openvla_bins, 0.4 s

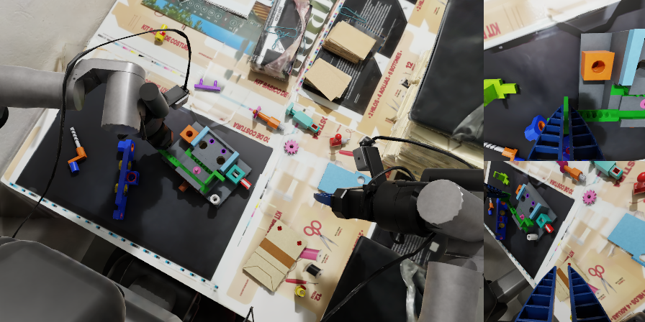R 168 77 785, -53 -3 85, 85 0 53, 16. L -208 -60 943, 2 20 98, 76 64 -15, 6. Camera 971, 0 -22 -98

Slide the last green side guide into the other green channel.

128 128 128 128 128 128 37 131 131 128 128 128 128 0
